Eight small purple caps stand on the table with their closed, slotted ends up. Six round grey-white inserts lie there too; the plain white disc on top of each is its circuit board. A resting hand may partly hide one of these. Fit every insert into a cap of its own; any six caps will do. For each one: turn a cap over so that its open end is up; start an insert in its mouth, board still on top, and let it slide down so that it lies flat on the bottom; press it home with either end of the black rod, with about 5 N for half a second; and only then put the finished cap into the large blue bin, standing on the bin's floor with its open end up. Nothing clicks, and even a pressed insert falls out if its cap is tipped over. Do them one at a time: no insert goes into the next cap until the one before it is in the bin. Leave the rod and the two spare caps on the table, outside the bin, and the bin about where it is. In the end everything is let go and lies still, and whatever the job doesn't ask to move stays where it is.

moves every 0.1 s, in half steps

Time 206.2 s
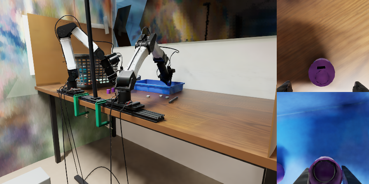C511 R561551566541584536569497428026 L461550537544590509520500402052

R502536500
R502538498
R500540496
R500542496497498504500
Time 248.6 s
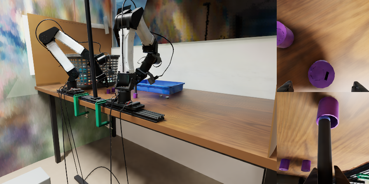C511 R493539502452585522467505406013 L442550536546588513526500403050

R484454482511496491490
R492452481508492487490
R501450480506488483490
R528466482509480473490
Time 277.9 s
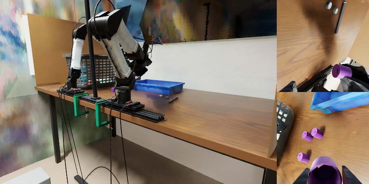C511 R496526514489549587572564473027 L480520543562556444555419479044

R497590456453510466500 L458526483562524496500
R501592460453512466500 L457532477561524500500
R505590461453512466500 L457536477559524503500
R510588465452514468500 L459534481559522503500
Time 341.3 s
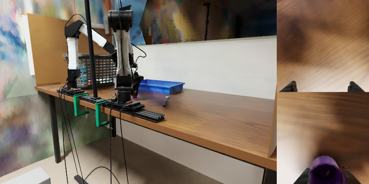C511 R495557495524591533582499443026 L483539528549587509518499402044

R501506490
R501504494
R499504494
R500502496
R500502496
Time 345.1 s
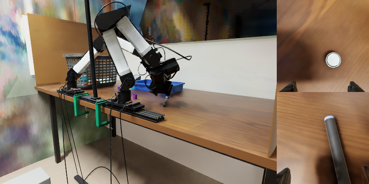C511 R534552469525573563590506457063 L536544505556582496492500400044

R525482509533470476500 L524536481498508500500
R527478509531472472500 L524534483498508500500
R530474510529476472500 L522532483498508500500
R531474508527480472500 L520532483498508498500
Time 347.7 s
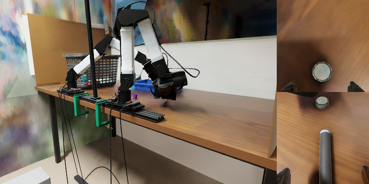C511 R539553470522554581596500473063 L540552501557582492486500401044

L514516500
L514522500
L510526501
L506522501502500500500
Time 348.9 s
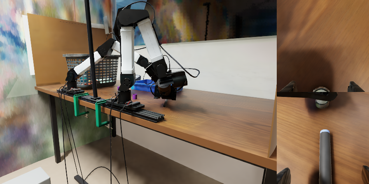C511 R539553470522554581596500473063 L547555500563577491485500401044

L476544505501500512500
L476540505501500510500
L478536505503500510500
L478534505503500510500
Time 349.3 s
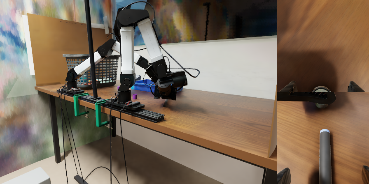C511 R539553470522555581596500473063 L546557500562578491485500401044

L478532505503500510500
L480530504501500508500
L486520504
L494508503
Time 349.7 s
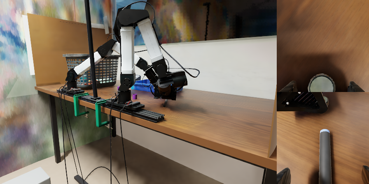C511 R539553470523555581596500473063 L543561501559580491485500401044

hold
L502498502500500500495
L502498502500500500495
L502498502500500500490
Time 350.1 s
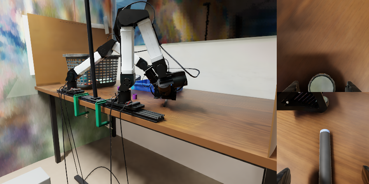C511 R539553470523555581596500473063 L543561501559581491485500401037

L502498500500500500490
L502498500500500500490
L502498500500500500490
L510454499499500494490
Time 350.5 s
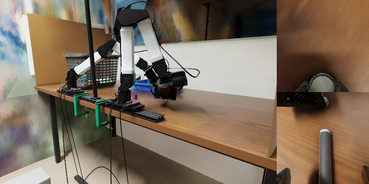C511 R539553470523555581596500473063 L543561501558581491485500401022

L520408498499500488490
L516378498498500486491
L512350497498500482492
L486350498498500484495
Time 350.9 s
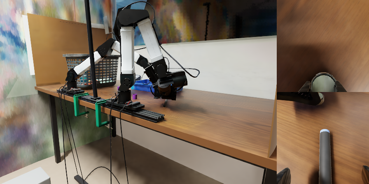C511 R539553470523555581596500473063 L541557501555583492486500401020

L496360497498500480505
L474376499498500486500
L442422501500502498500
L415450501503502508500
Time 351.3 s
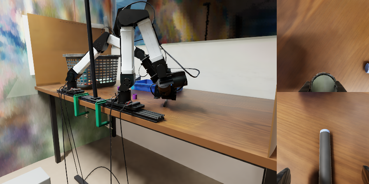C511 R539553470523555581596500473063 L536546502556583492486500401020

L417452498503502508500
L419448496503504506500
L419450494500504504500
L416454492501504506500
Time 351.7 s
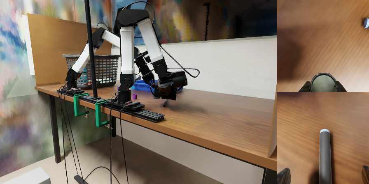C511 R539553470523555581596500473063 L521545503547588493485500401020

L414462493501504508500
L414466493503506508500
L416468492503506506500
L417466494500506504500
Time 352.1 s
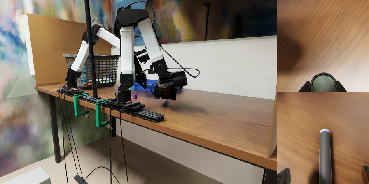C511 R539553470523555581596500473063 L507546503539592493484500401020

L415464495500504504500
L421464494500504504500
L430464491500504502500
L438468492500504502500
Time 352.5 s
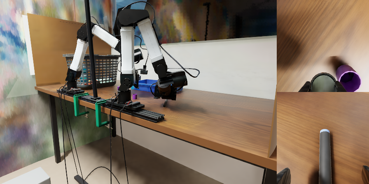C511 R539553470523555581596500473063 L496545504533594494482500402020

L457470493
L476482489500504498500
L490492483
L491500479500506498500
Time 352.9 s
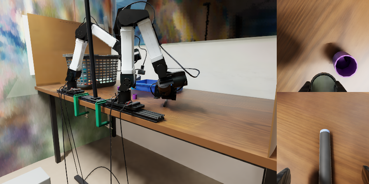C511 R539553470523555581596500473063 L491545503530595494481500402020

L494502483
L496506484
L494512487500504500500
L492516485
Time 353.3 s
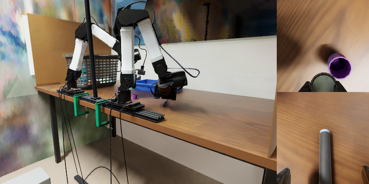C511 R539553470523555581596500473063 L491546501531595493479500402020

L494520485
L494520485500504502500
L493516489
L493510491
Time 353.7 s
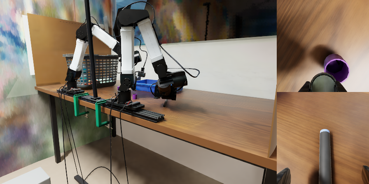C511 R539553470523555581596500473063 L491548500529595493478500402020

L495504493
L495502493
L495502493
L493502493
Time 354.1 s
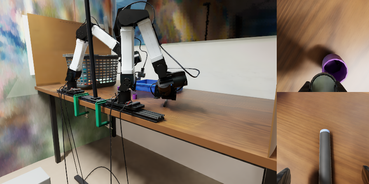C511 R539553470523555581596500473063 L491549499529595493478500403020

L496500497
hold
L502494500
L500496500
L500496500
L500494500
L502494500
L502494500
L502494500
L502494500
R498510500 L503498494
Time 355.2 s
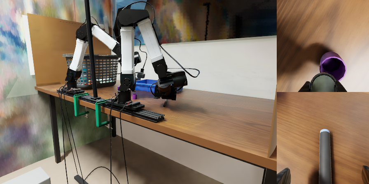C511 R539553470523555581596500473063 L490549499529596493477500403020

R498520502 L503504490500502498500
R496524502500500504500 L504508485
R488526503501500508500 L500512486500504502500
R486524504501500510500 L499516492
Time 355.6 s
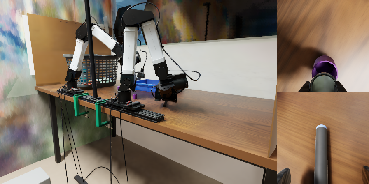C511 R540556470523554581596500473063 L491549497530595492475500403020

R488522503501500510500 L501520496
R488520503501500508500 L502520500
R492518503 L502522500
R492514503 L500522500
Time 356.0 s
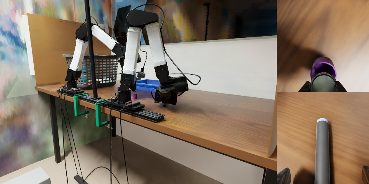C511 R540559470521555581596503473063 L491549496531595492475500403020

R490510503 L500522500
R490506503 L500522500
R490506503 L500522500
R490506503 L504518500
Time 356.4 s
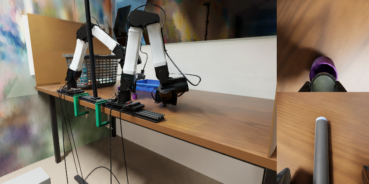C511 R540560470521555581596502473063 L491551497529595492475500403020

R490506501 L508510499500500500500
R488506501501500506495 L510504497
R490506501501500506495 L512502497
R490504501500500504490 L510504499
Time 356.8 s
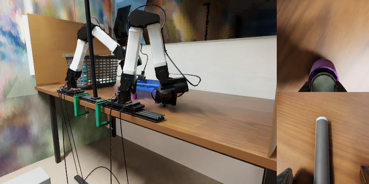C511 R540560470521554581596503473057 L491553496529596492475500403020

R492506501500500504490 L510506499
R494504499499500504490 L510500497
R496504499499500504490 L508498499
R498504498498500502490 L508498499
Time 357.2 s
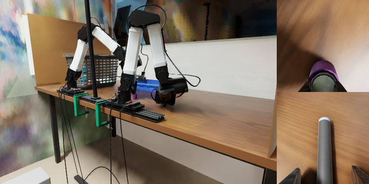C511 R539560470521554582596504473042 L491554496528596492475500403020

R500504498498500500490 L508498497
R500504498498500500490 L508498499
R500504498498500500490 L508498499
R500504498498500500490 L506498497
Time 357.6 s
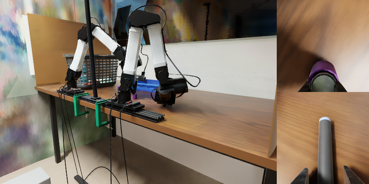C511 R539560470520554582596504473028 L492554496529596492475500403020

R500504498498500500490 L506498499
R500502498498500500490 L506498499
R500502498498500500490 L506498499
R502502498498500500491
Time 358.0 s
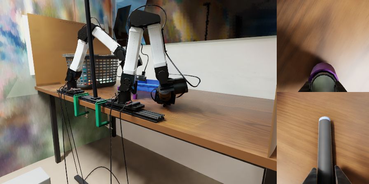C511 R539560470520554582596504473014 L492553496529595492475500403020

R502502498498500498493
R502502498498500498493
R502502500498500500495
R500500500498500500495 L498492500500500498500
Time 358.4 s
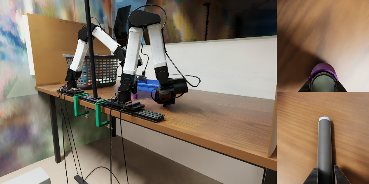C511 R539560470520554582596504473014 L493553496529595492475500403020

R502500500498500500505 L498484500500500496500
L498474500499500494500
L498462500499500492500
L498442500499500488500
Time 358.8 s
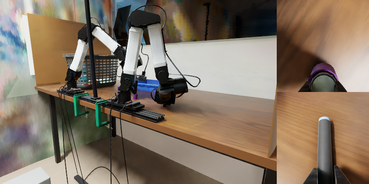C511 R539560470520554582596504473014 L493553496530595492475500403020

L498422500496500484500
L497410504496498484500
L491412511499498488500
L487436526499494494500
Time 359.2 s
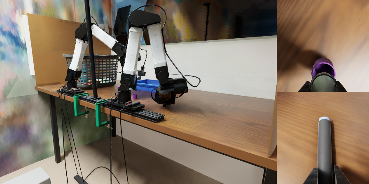C511 R539560470520554582596505473014 L492546496532594491475500403020

L487454540500492496500
L489462540500490498500
L489466540500490498500
L490480519500494498500
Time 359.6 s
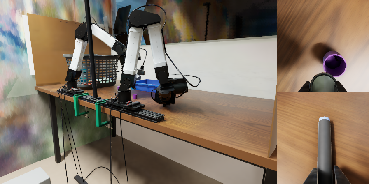C511 R539560470520554582596505473014 L491545500531595493478500402020

L493488507500498498500
L494496501
L494500499500500500500
L492504501
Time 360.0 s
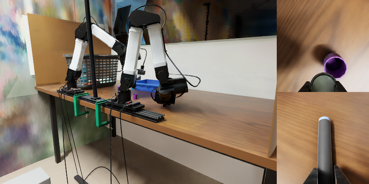C511 R539560470520554582596505473014 L491545500532595493478500402020

L492510499500500504500
L492516497
L492514497
L491510493500502502500
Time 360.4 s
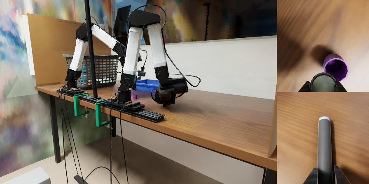C511 R539560470520554582596505473014 L492547500531595493478500402020

L491510493
L489510495
L488508498
L486506500
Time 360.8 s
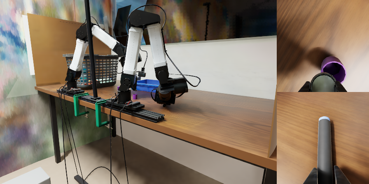C511 R539560470520554581596505473014 L492548499531595492477500403020

L486504500
L486504500
L486504500
L486504500
L486504502
L490500501
L496496500
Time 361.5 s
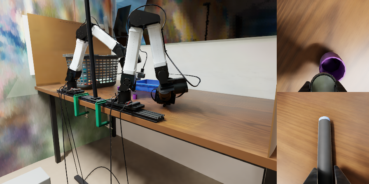C511 R539560470520554581596505473014 L491549499529595493477500403020

L498494500
L500494500
L500494500
L500492500
L500494500
L500494500
L500494500
L500494500
L500494500
hold
